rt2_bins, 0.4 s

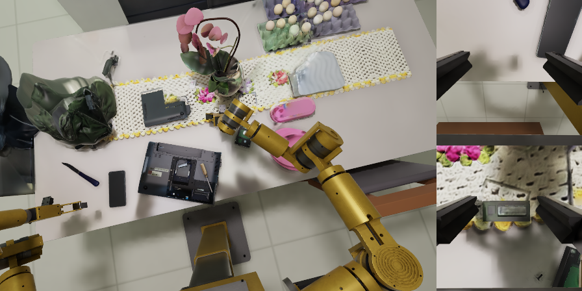R 642 -190 20, 43 -7 -90, -16 -99 0, 76. L 350 484 133, 2 -2 -100, 2 -100 2, 91. Camera 300 -98 1052, 18 -4 -98, -22 -98 0

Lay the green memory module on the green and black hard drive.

0 128 128 125 128 128 128 38 128 128 128 128 128 128 0
